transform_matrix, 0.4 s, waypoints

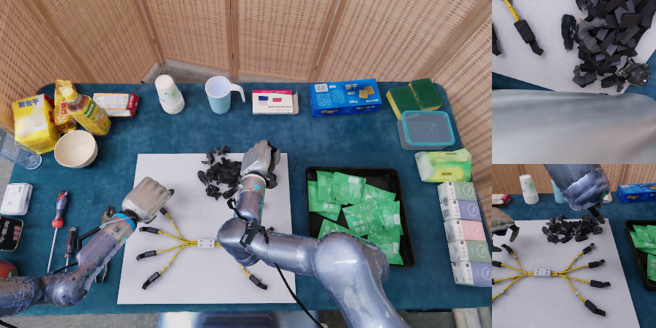R 497 -90 81, -5 -29 -96, 95 28 -14, 59, tips -27 82 128, -38 133 140, -48 81 99, -53 75 77, -67 75 62. L 405 214 44, -1 0 -100, 84 -55 0, 36, tips 0 87 125, 16 119 147, 21 86 90, 34 80 75, 51 84 68. Camera 222 -29 840, 37 1 -93, 1 -100 0
right matrix: -0.306 0.951 -0.054 0.497 0.916 0.278 -0.291 -0.090 -0.261 -0.138 -0.955 0.081; gripper: 0.059; thumb: -0.027 0.082 0.128; index: -0.038 0.133 0.140; middle: -0.048 0.081 0.099; ring: -0.053 0.075 0.077; little: -0.067 0.075 0.062
left matrix: 0.545 0.838 -0.006 0.405 0.838 -0.545 0.000 0.214 -0.004 -0.005 -1.000 0.044; gripper: 0.036; thumb: 0.000 0.087 0.125; index: 0.016 0.119 0.147; middle: 0.021 0.086 0.090; ring: 0.034 0.080 0.075; little: 0.051 0.084 0.068

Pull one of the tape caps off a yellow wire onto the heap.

right matrix: -0.390 0.920 -0.022 0.475 0.892 0.372 -0.257 -0.068 -0.228 -0.120 -0.966 0.081; gripper: 0.057
left gripper: 0.034; thumb: 0.000 0.086 0.125; index: 0.016 0.120 0.147
